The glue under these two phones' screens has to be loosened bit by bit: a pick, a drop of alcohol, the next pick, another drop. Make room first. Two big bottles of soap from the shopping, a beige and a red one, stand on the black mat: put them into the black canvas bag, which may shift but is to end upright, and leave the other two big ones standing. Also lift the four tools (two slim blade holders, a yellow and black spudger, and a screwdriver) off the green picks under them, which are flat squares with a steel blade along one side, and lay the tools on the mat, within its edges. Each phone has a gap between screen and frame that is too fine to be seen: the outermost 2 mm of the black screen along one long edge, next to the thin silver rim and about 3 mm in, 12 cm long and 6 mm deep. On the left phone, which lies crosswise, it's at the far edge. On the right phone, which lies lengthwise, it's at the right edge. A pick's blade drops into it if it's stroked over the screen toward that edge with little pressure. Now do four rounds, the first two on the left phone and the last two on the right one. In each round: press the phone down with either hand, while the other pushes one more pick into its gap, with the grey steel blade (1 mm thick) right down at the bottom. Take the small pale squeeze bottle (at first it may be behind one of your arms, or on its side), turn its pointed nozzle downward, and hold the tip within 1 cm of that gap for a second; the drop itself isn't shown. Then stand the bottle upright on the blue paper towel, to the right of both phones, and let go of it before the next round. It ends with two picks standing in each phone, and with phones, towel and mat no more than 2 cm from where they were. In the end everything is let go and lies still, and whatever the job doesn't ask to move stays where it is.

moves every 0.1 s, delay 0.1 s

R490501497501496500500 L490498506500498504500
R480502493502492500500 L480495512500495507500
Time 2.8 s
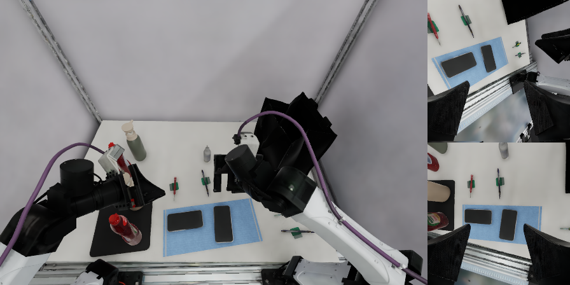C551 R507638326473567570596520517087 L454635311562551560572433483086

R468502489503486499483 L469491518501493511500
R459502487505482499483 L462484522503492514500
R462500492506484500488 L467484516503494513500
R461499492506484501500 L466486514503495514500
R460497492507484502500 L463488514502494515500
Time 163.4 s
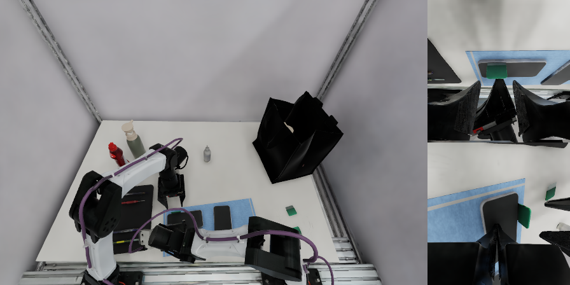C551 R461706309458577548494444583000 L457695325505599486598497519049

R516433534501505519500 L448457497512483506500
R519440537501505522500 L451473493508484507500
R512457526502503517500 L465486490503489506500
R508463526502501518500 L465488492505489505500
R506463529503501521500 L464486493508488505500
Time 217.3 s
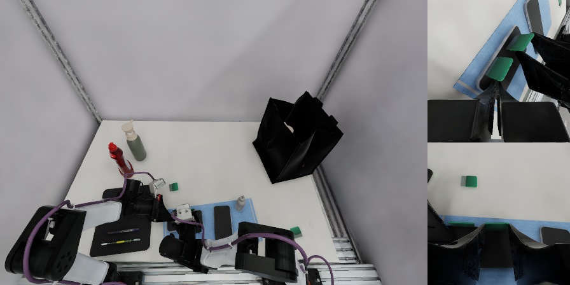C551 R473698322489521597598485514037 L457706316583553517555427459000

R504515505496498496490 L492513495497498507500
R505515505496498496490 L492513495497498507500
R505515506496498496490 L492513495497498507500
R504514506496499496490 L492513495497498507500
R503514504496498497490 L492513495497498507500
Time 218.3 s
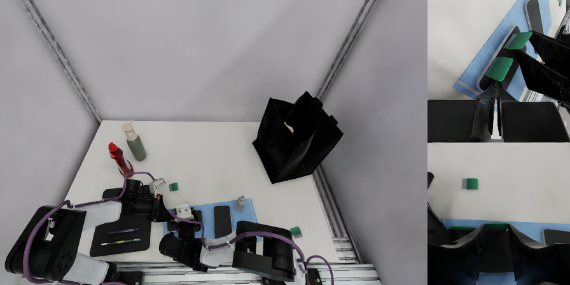C551 R472698323489520597598487514037 L457706316583553517555427459000

R501522494494495500490 L491513495497498507500
R505525494494495499490 L491513495497498507500
R510526495494496497490 L492513495497498507500
R513527495494497496490 L492513494497498507500
R516528496494497495490 L492513494497498507500
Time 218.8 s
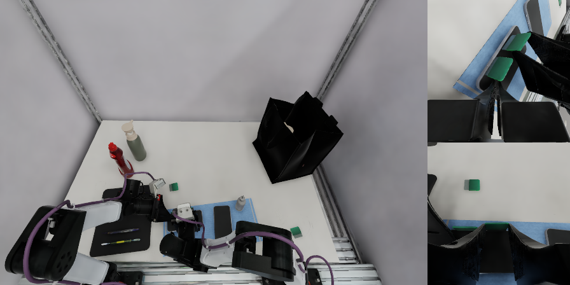C551 R471698323488519597599490514037 L457706316583553517555427459000

R517528496493497494490 L492513495497498507500
R519528497493497496490 L492513495497498507500
R521529497493497497490 L492513495497498507500
R522529496493497497490 L492513495497498507500
R520529496492496495490 L492513495497498507500
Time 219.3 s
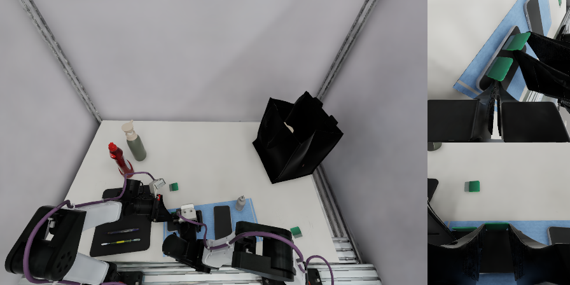C551 R472698323488518598599498512037 L457706316583553517555427459000

R518528496492496492490 L491513495497498507500
R517528496492496490490 L491513495497498507500
R517528496492496489490 L492513495497498507500
R517528496492496490490 L492513495497498507500
R517528496492496490490 L492513495497498507500
R517528496492496490490 L492513495497498507500
R517528496492496490490 L492513495497498507500
R512521498494496483490 L492513495497498507500
R507514500495496476490 L492513495497498507500
R507513501495496477490 L492513495497498507500
R507514502495497481490 L492513495497498507500
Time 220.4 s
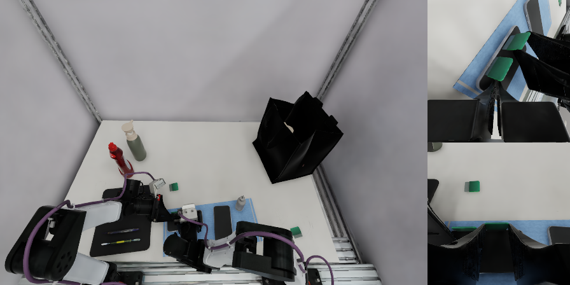C551 R472698323488519597599496513037 L457706316583553517555427459000

R509515503496498487490 L491513495497498507500
R509515503496498490490 L491513495497498507500
R509515504496499491490 L492513495497498507500
R508514505496499492490 L492513495497498507500
R508514505496499492490 L492513495497498507500
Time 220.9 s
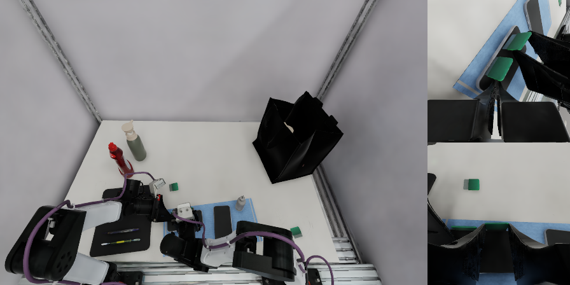C551 R472698323488520597598489514037 L457706316583553517555427459000

R508514505497499493490 L492513495497498507500
R506513504497499495490 L492513495497498507500
R502509503497498497490 L492513495497498507500
R498509499496497499490 L492513495497498507500
R494510496496495500490 L492513495497498507500
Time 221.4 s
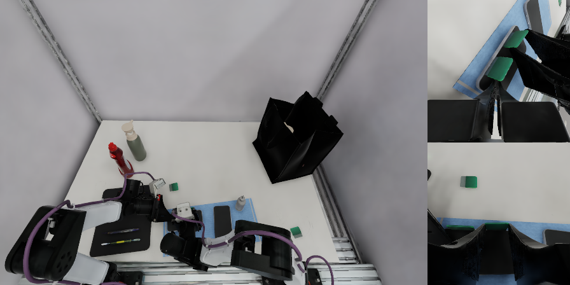C551 R472700324489521597598486514037 L457706316583553517555427459000

R494512494495494501490 L492513495497498507500
R495513493495494502490 L491513495497498507500
R499517494495495501490 L491513495497498507500
R503519494494496500490 L492513495497498507500
R507520495495496500490 L492513495497498507500
R510521495495497500490 L492513495497498507500
R513522496495497499490 L492513495497498507500
R514523496494497497490 L492513495497498507500
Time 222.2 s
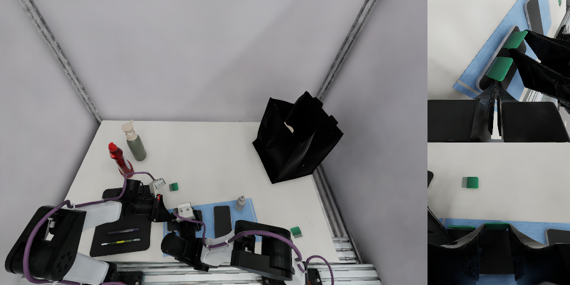C551 R472700324488520597598489514037 L457706316583553517555427459000

R516523496494498498490 L492513495497498507500
R518524497493498499490 L491513495497498507500
R520524497493498499490 L492513495497498507500
R518523497493497497490 L492513495497498507500
R517523496493496494490 L492513495497498507500
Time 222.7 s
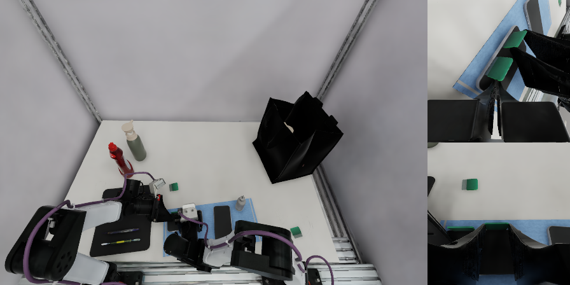C551 R473700324488519597599498513037 L457706316583553517555427459000

R516523495494496492490 L491513495497498507500
R515522495494496492490 L491513495497498507500
R515522496493496491490 L492513495497498507500
R515522496493496491490 L492513495497498507500
R514521496494496491490 L492513495497498507500
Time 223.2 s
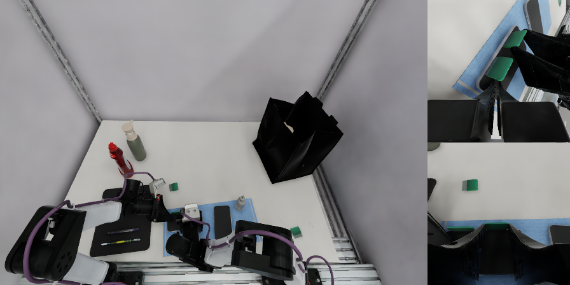C551 R473700324487519597599501513037 L457706316583553517555427459000

R514521496494497490490 L492513495497498507500
R514521496494497490490 L492513495497498507500
R514521496494497490490 L492513495497498507500
R506511498497499495514 L492513495497498507500
R499500500499500500514 L492513495497498507500
R499501500499500500514 L492513495497498507500
R498498502 L492513495497498507500
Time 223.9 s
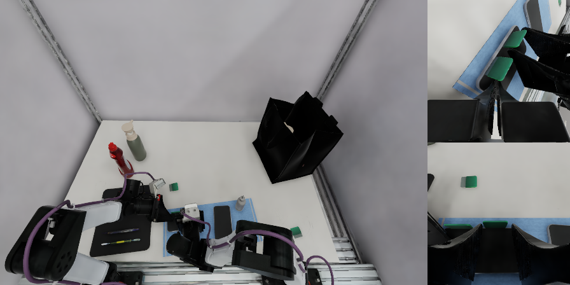C551 R474701323487521597599498514049 L457706316583553517555427459000

R497484503 L496497498498499504500
R497471503 L499482500500500500500
R502453504500499503500 L498470501
R505435507500497506500 L498458504502500501500
R516429511500493507500 L495450514510503503500
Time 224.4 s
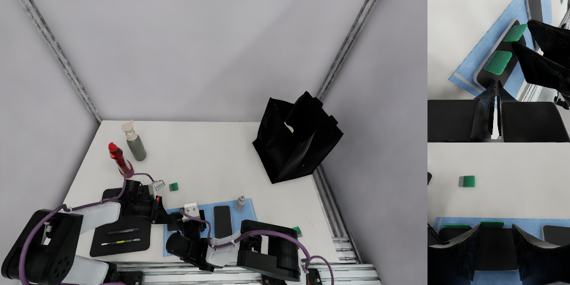C551 R475697323486522597599496515050 L456705313582556515557427462000

R530436515500490504500 L491447520517505506500
R539455516500488500500 L486459523519506508500
R538468514500486497500 L483471522518506510500
R528477510500485498500 L483480521516505510500
R526478509501484499514 L483484524517506510500
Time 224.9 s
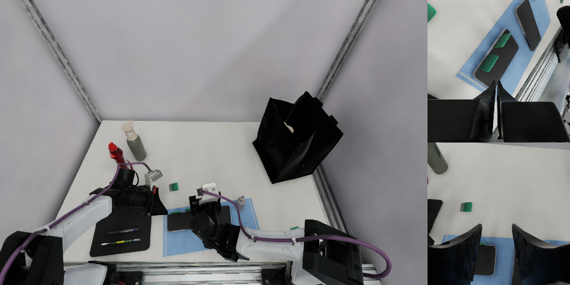C551 R487675330478521595597503522050 L452693318577560519560438450000

R527478509502483500514 L483484528519506510500
R526480508503484501511 L484484529519506509500
R527481507503483501500 L482486533521506510500
R527483506504481501500 L480487535522507511500
R520488503503483500500 L483487532519506509500
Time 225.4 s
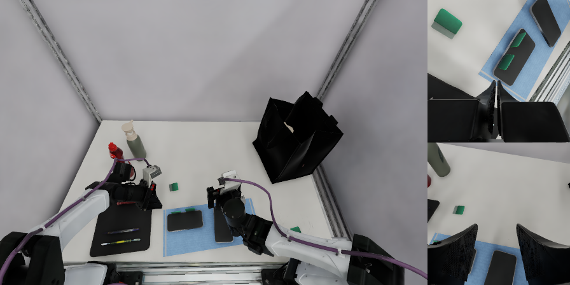C551 R501668335465519592594504535064 L446693324570567524564456437000

R521489502504482500500 L482486535521507510500
R519490500504481500500 L481486538522507511500
R525493499504480500500 L479486541523508512500
R529491499505480501500 L478485543524507512500
R523491495505478501500 L480484541524507511500
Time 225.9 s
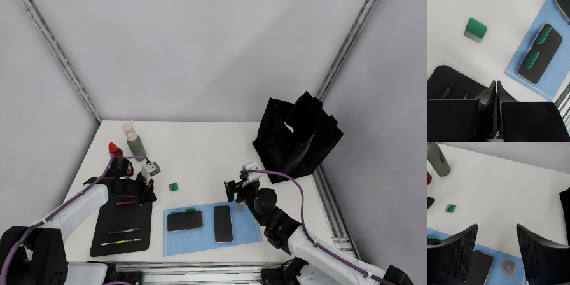C551 R515664340455516588589504545064 L439694332563572530563476426000

R519494492505477501500 L482483540523507510500
R516496489505477500500 L488481534519505507500
R516498488505476500500 L493480529515503504500
R515498486506476500500 L497479524512502501500
R515499485507476501500 L498479521511501500500
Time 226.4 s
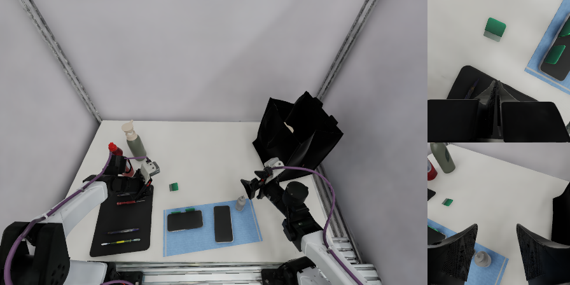C551 R530663343443513581582504557064 L434696338557574535559492420000

R514503482507474501500 L499479521510500499500
R514505482508474501500 L499479520509500499500
R513508479510472501500 L499481518508500499500
R512511476512471500500 L500486512506500499500
R506519474513470500500 L501494504
